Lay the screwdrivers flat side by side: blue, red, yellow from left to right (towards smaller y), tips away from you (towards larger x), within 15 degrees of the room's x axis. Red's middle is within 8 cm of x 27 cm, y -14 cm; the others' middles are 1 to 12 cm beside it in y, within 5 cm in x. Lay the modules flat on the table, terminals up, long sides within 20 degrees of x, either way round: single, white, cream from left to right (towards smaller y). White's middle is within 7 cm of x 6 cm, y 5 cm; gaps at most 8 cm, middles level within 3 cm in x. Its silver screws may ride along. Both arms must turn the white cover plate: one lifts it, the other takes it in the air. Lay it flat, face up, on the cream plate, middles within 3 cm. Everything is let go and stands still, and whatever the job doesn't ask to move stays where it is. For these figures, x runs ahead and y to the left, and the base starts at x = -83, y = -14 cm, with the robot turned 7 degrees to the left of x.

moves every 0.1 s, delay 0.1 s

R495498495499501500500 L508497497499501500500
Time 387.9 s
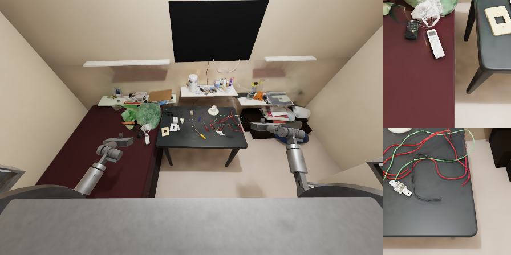C552 R628700416500566575600502499096e632665280 L370719396502568573600498500096e366668259 E500552

R490495490498501500500 L516495494
R480491481496502501500 L529490489497502501500
R472488474494503501500 L540486485495503501500
R464485468493503501500 L549482483495503500500
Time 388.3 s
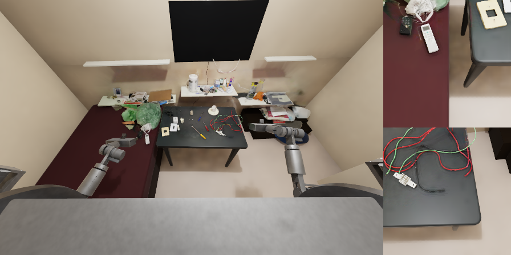C552 R620697408502572570600502495096e625666278 L381714392503572569600499497096e372669259 E500552

R460482464492504501500 L555480480494503500500
R459481463491504501500 L556479480494504501500
R458481463492504501500 L556479480495504501500
R459481464492504501500 L556480480495504500500
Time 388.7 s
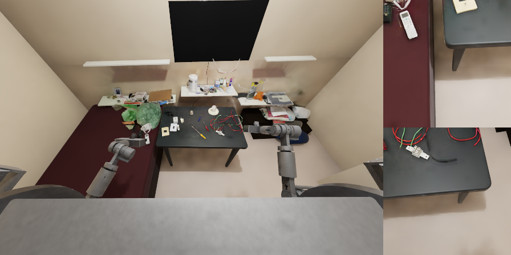C552 R603689391506581559599502488096e610666276 L405706382505578562600500492096e385668259 E500552

R458481463492504501500 L557480480494504500500
R458480464492504501500 L556479480494503501500
R458481463492504501500 L556479480494503501500
R463482468493503501500 L557479480494504500500e523493515
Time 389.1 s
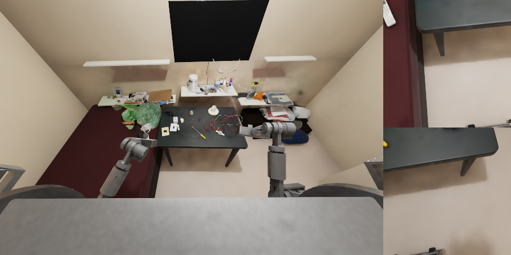C552 R585681373509588547598500481096e594663276 L429697373506584553599501487096e400665262 E500552

R467485472494503501500 L557478480495504500500e519492518
R477489481496502501500 L554478481495504501500
R485493488497501501500 L555479480494504501500
R493497495 L551480483495503500500e522488520
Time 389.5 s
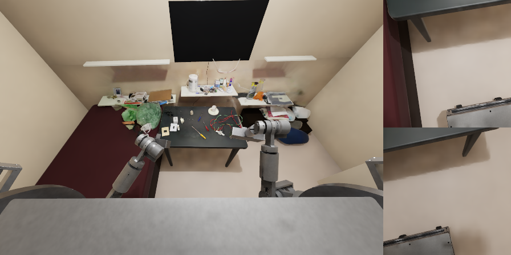C552 R576677365509591540597500478096e585660276 L451689364508589546598501481096e411661267 E500552

R498499499e506502504 L545483484496503500500e514490523
Re508503504 L530488490497503501500
L521491494
L511495497e500498510
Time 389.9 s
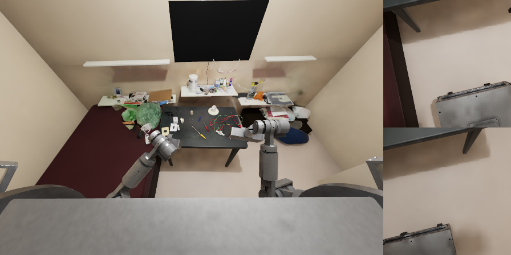C552 R575676364509591539597500477096e585660277 L468683358509591540597500478096e418656274 E500552

L503499499e494501509
hold
hold
hold
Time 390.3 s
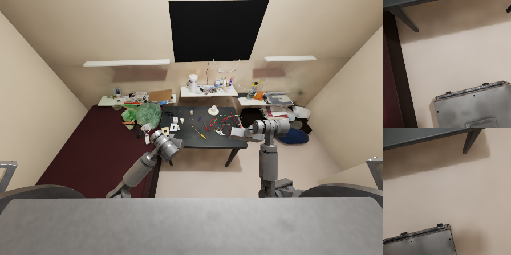C552 R575676364509591539597500477096e585660277 L469682358509591540597500478096e418656276 E500552

B505501500
B510501501
B515502502
B519503502
B520503502
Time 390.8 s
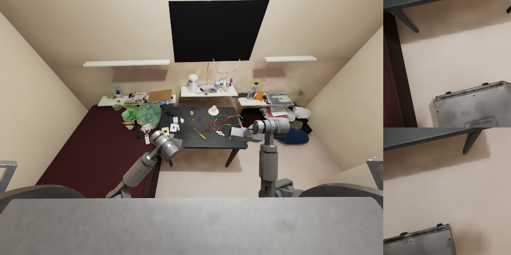C552 R574676365509591539597500477096e585660278 L469682359509591540597500478096e418656277 E500552

B521504502
B521505503
B521505503
B522505503
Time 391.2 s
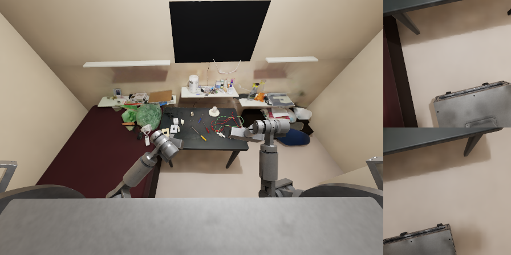C552 R574681364509591539598500478096e585665277 L468687357509591540598500478096e418661275 E500552

B522505503
B522505503
B521505502
B521505502
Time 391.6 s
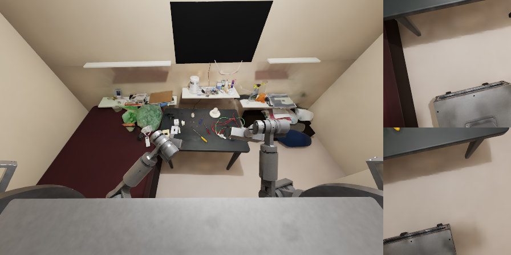C551 R573675370508591540598500480096e586658283 L468681361508591540598500480096e419655278 E500552

B521505502
B521505503
B522504503
B522504503
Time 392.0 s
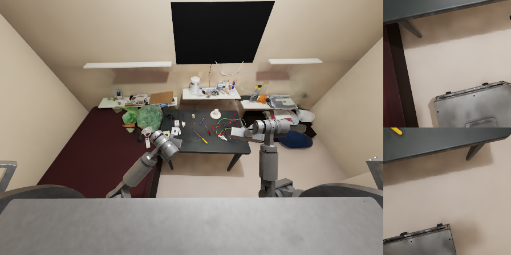C551 R574672367508591540598500480096e587656281 L469678358508591540598500480096e420652275 E500552

B522504503
B521505503
B521505503
B521505502
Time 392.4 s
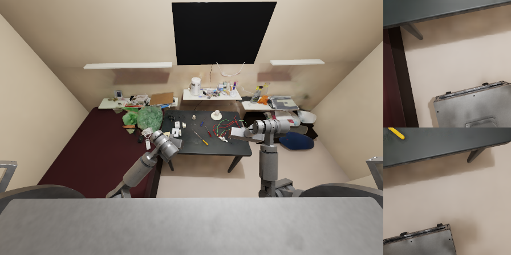C552 R577675364509591539597500477096e587659277 L471682358509591540597500478096e421655276 E500552

B521505502
B521505503
B522505503
B522505503
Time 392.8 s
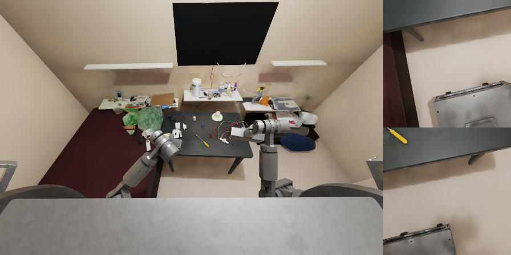C553 R575677361509591539598500479096e587661274 L470684354509591540598500479096e420657271 E500552

B522505503
B522505502
B521504503
B521504503
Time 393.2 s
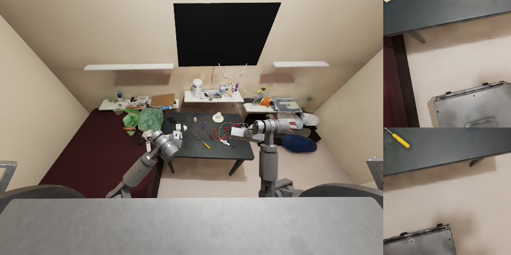C552 R575675364509591539598500478096e586659277 L470682357509591540598500478096e419655275 E500552

B521504503
B521505503
B521505502
B522505502
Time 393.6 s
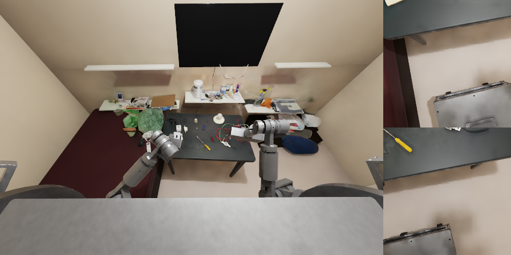C552 R579679367509591539597500477096e589662280 L473685361509591540597500477096e422659279 E500552

B522505502
B522505503
B522505503
B521505503
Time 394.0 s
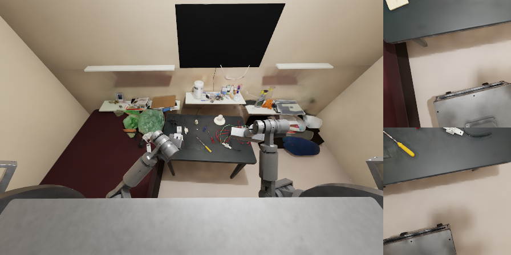C552 R575676362509591539597500477096e586660275 L470682356509591540597500478096e419656274 E500552

B521505503
B521505503
B521504503
B522504503
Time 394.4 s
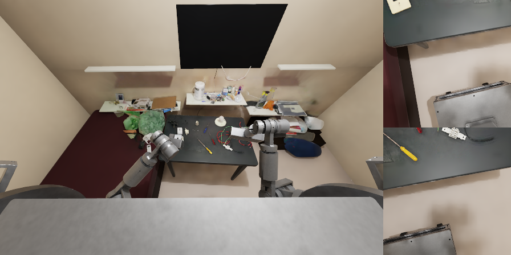C552 R578676363509591539597500477096e588660276 L472682357509591540597500478096e422656275 E500552

B522504502
B522505502
B522505503
B521505503
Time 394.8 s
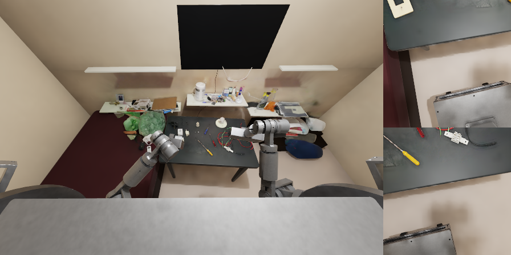C553 R573678362509591539597500477096e584662275 L468684356509591540597500478096e417658274 E500552

B521505503
B521505503
B521505502
B521505502
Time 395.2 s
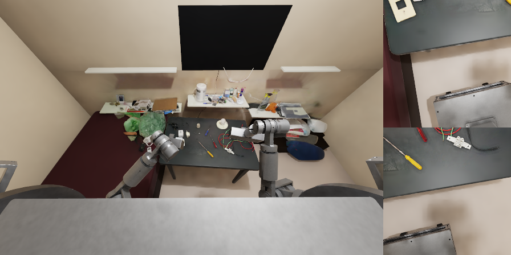C552 R576680364509591539598500478096e587664277 L470686357509591540598500478096e420660275 E500552

B522505503
B522504503
B522504503
B522504503
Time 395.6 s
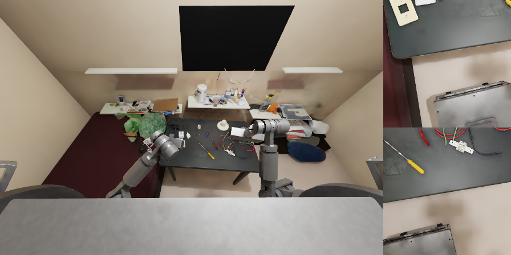C552 R578676365509591539597500477096e589659278 L473682359509591540597500478096e422656277 E500552

B521505503
B521505502
B521505502
B521505503
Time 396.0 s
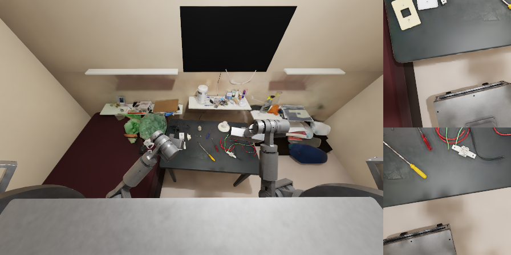C552 R576677364509591539598500479096e588660277 L470683356509591540598500479096e421657274 E500552

B522505503
B522505503
B522505503
B522504503
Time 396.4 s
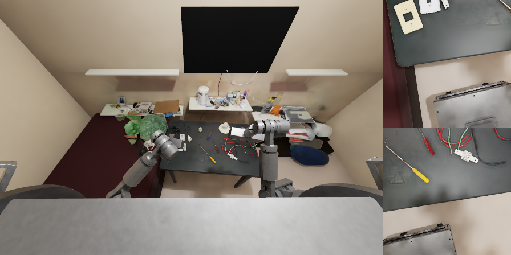C552 R574675367509591539598500478096e585659280 L469682359509591540598500479096e419655277 E500552

B521504502
B521504502
B521505503
B521505503
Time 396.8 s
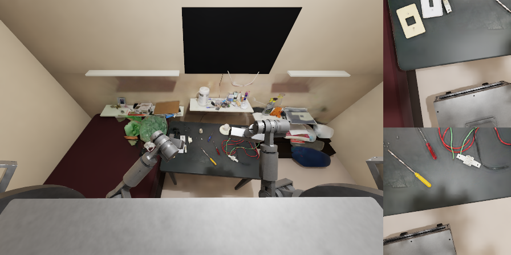C552 R578674367509591539598500478096e589657280 L472680360509591540598500478096e422654278 E500552

B522505503
B522505503
B522505503
B522505503
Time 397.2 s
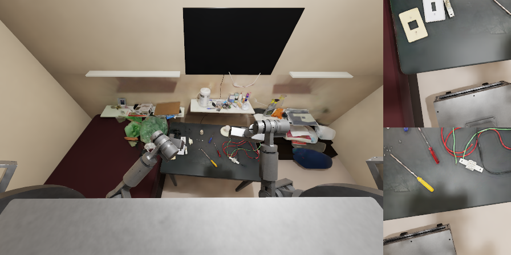C552 R575676363509591539598500478096e586660276 L470682356509591540598500478096e420656273 E500552

B521504502
B521504502
B521504502
B521505503
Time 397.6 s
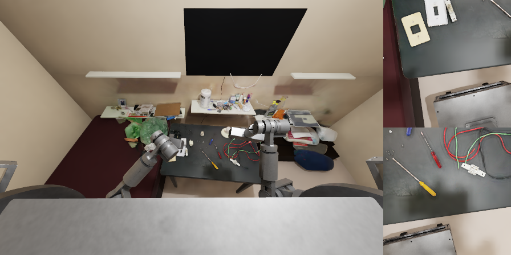C552 R574677364509591539597500478096e585660277 L469683357509591540598500478096e418657275 E500552

B522505503
B522505503
B522505503
B522505503
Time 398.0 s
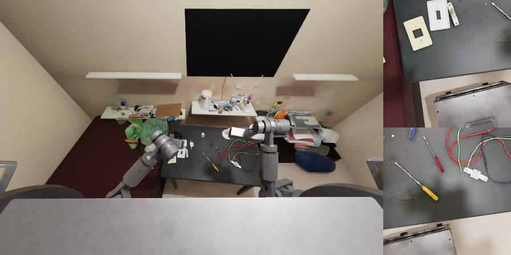C552 R575678363509591539597500477096e585661276 L470684357509591540597500478096e419658274 E500552

B521505502
B521504503
B521504503
B521504503
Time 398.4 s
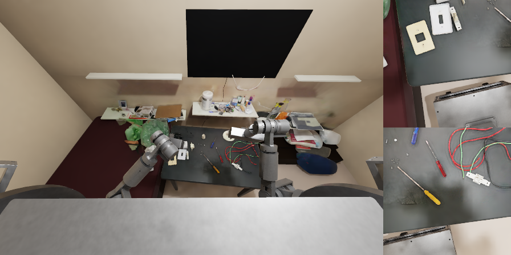C552 R575674363509591539597500477096e586658276 L470681356509591540597500478096e419654274 E500552

B522505502
B522505502
B522505503
B522505503
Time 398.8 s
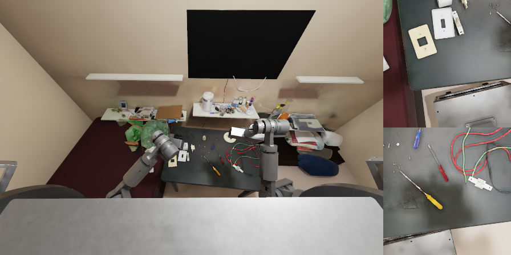C552 R576675364509591539598500478096e587659277 L470681357509591540598500478096e420655275 E500552

B521505503
B521505503
B521504503
B521504502
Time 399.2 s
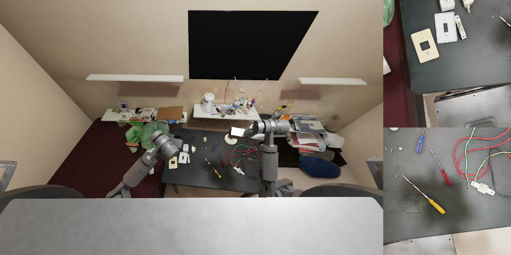C551 R571675370509591539598500479096e583659283 L466682362509591540598500479096e417655279 E500552

B522504502
B522505503
B522505503
B522505503
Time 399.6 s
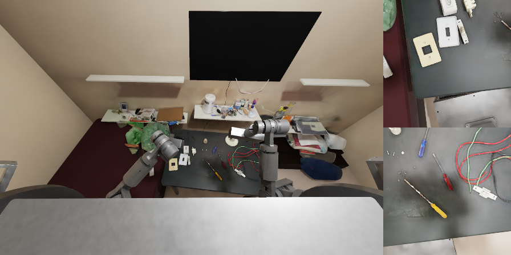C553 R575677362509591539598500478096e586661275 L469683355509591540598500478096e419657273 E500552

B522505503
B521504503
B521504502
B521504503
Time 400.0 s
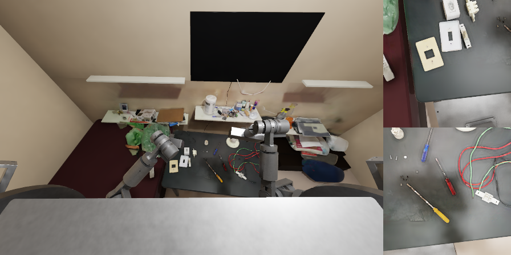C552 R571678367509591539598500478096e583662280 L466684359509591540598500478096e416658277 E500552

B521505503
B522505503
B522505502
B522505502
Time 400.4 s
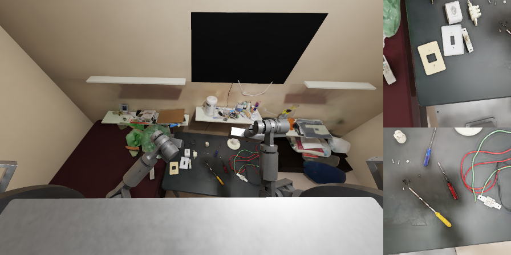C552 R577676362509591539597500478096e588660275 L472683356509591540598500478096e421656273 E500552

B522505503
B522505503
B522504503
B521504503
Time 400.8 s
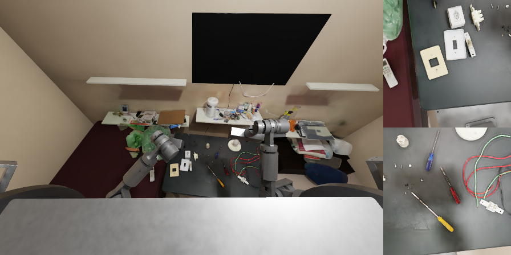C552 R578678365509591539597500477096e589662278 L473684359509591540597500477096e422658277 E500552

B516504502
B511503501
B507503501
hold
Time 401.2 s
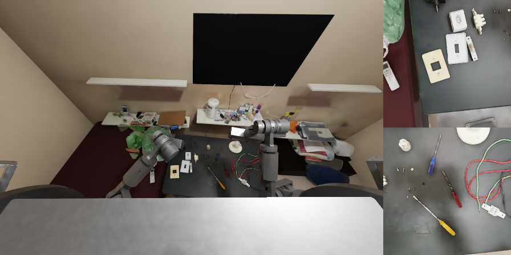C553 R580679365509591539597500477096e590663278 L475685359509591540597500477096e424659277 E500552

hold
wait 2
R500507500e500507500 L500507500e500507501
R500514500e500514500 L500514500e500514501
R500518500e500518500 L499517500e501517501
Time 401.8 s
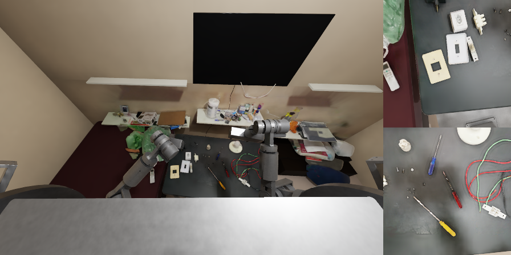C553 R580680365509591539597500477096e590664278 L475686359509591540597500477096e424660277 E500552

R500518500e500518500 L500517500e501517500
R500517500e500517500 L500518500e501517501
R500517500e500517500 L500518500e500517501
R500518500e500517500 L500518500e501517501
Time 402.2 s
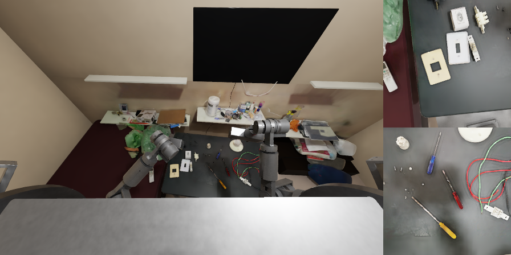C552 R581677359509591539598500478096e592661272 L475684352509591540598500478096e425658270 E500552

R500518500e500517500 L500517500e501517500
R500517500e500517500 L500517500e501517501
R500517500e500517500 L500517500e501517501
R500517500e500517500 L500518500e501517501
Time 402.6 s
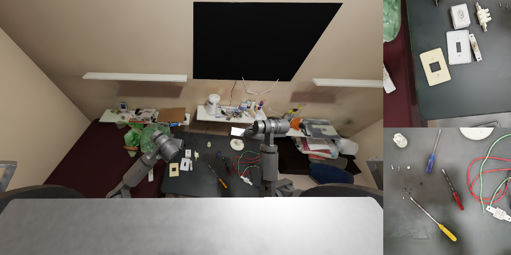C552 R578677361509591539597500477096e588661274 L472683355509591540597500478096e421657273 E500552

R500517500e500517500 L500518500e501517501
R500518500e500517500 L500517500e501517501
R500518500e500517500 L500517500e501517501
R500517500e500517500 L500518500e501517501
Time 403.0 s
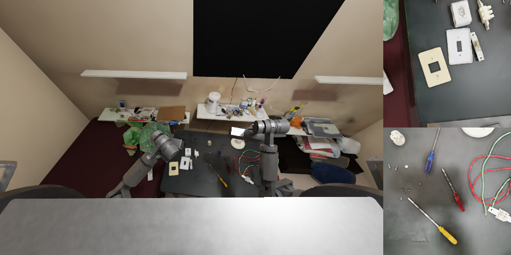C552 R577677359509591539597500477096e587661272 L471684353509591540597500477096e420657272 E500552

R499517500e500517500 L500518500e501517501
R499518500e500517500 L500517500e501517501
R500517500e500517500 L500517500e501517501
R500517500e500517500 L500518500e501517501
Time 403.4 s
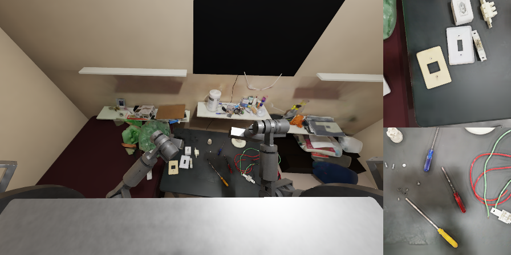C552 R576677364509591539598500478096e587661277 L471684357509591540598500478096e420657275 E500552

R500517500e500517500 L500518500e501517500
R500517500e500517500 L500517500e501517501
R500518500e500517499 L500517499e501517501
R500518500e500518499 L500518500e501517501
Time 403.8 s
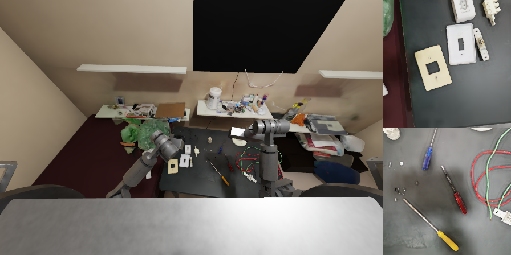C552 R573679363509591539597500477096e583662276 L467685357509591540597500478096e416659275 E500552

R500517500e501518500 L500518500e501517501
R500517500e501517500 L500517500e501517501
R500518500e500517499 L500517500e501517501
R500518500e500518499 L500518500e501517501
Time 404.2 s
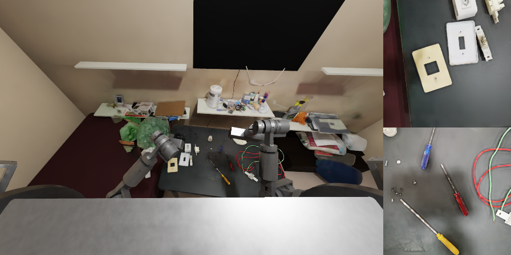C552 R576677361509591539597500478096e587660274 L470683355509591540598500478096e420657272 E500552

R500518500e500518500 L500518500e501517501
R500517500e500517500 L500517500e501517501
R500517500e500517500 L500517500e501516501
R500518500e501517500 L500518500e501517501
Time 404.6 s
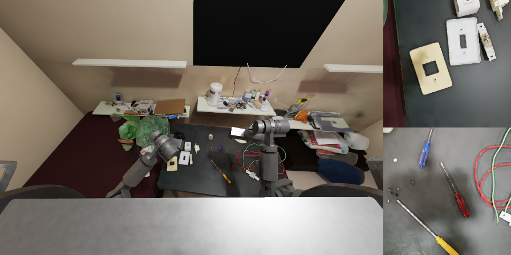C552 R577679360509591539598500478096e588663273 L472685353509591540598500478096e422659270 E500552

R500518500e500518500 L500518500e501517501
R500517500e500517500 L500517500e501517501
R500517500e500517500 L500517500e501517501
R500518500e500517499 L500518500e501517501
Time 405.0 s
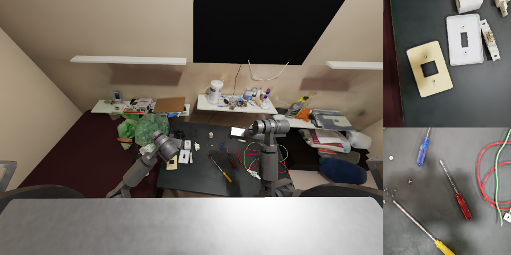C552 R574678363508591540598500480096e587661277 L469684354508591540598500480096e420658271 E500552

R500518500e500517499 L500518500e500517501
R500517500e501517500 L500517500e501517501
R500511500e501512500 L500511500e501511501
R500506500e500506500 L500506500e501505501
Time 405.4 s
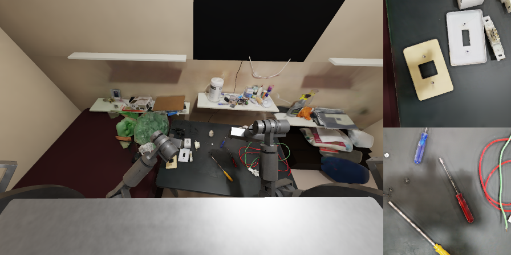C552 R578677362510591539597500476096e587661275 L472684357510591540597500477096e421657275 E500552

R500503500e500504500 L500503500e501503501
R500503500e499504501 L500503500e501504501
R500503500e499505501 L500503500e502504501
R500503500e498506501 L500503499e502505501
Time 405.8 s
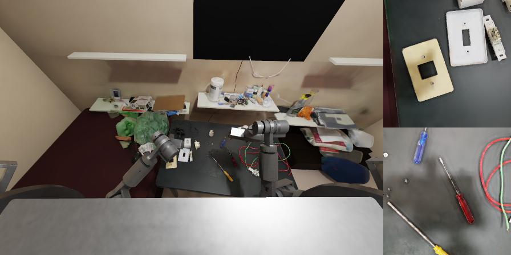C552 R578678362509591539597500476096e588661275 L472684357510591540597500476096e420658275 E500552

R500503500e498506502 L500503500e502506502
R500504500e500505500 L501504501e501504501
R500503500e500504500 L500503500e501503501
R500503500e499504501 L499503499e501504501
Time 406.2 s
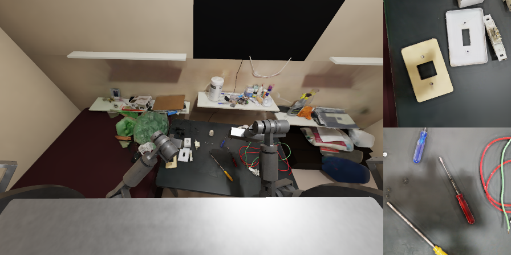C551 R577674370509591539597500478096e588658283 L472681364509591540597500478096e421654282 E500552

R500503500e499505501 L500503500e502504501
R500503500e498506502 L500503500e503505502
R500503500e498506502 L500503500e503506502
R500504500e500505500 L501504500e501504501
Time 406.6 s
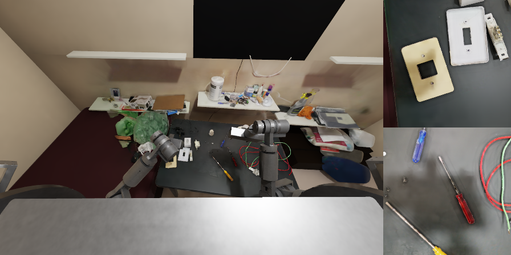C551 R577674370509591539597500478096e588657283 L472681364509591540598500478096e421654282 E500552

R500503500e500503500 L500503500e501502501
R500503500e499504500 L499503500e501503501
Re499503501 Le502503501
Re499503501 Le502503502
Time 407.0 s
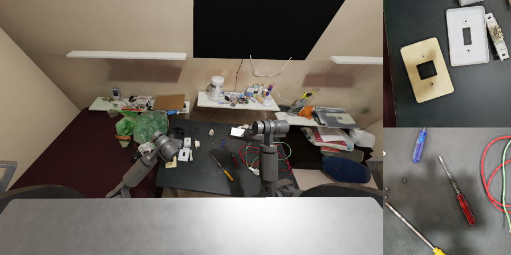C553 R577679363509591540598500479096e589662276 L471685356509591540598500479096e421659273 E500552

Re499503502 Le502502502
Re499503502 Le503502502
Re498503501 Le502502502
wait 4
R498506504500501500460
R497511508499502500460
R495521514497504501468
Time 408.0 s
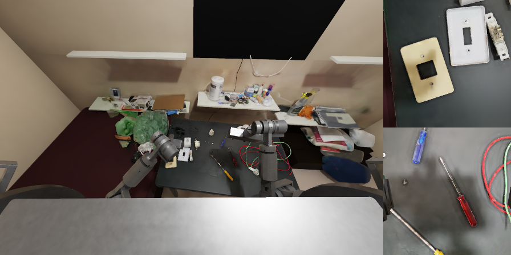C553 R576682365509592539597500477060e588662277 L471685356509591540598500479096e421659273 E500552

R492529520497506502479
R490536525496507502493
R489542529495508501500
R488542530495509501500
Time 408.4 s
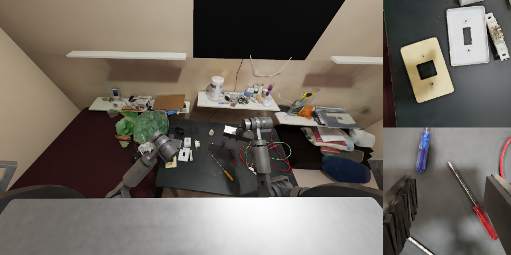C553 R573695375511594533595500468040e586660282 L471685356509591540598500479096e421659273 E500552

R488542530496509502500
R490537527496507502500
R492532523496506502500
R494521516498505501500
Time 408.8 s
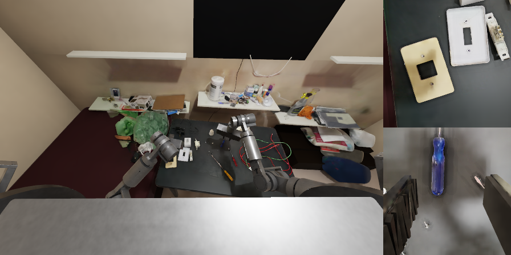C553 R568713387512596525590500456040e584655292 L471685356509591540598500479096e421659273 E500552

R496513510499503500500
R498506505
hold
hold
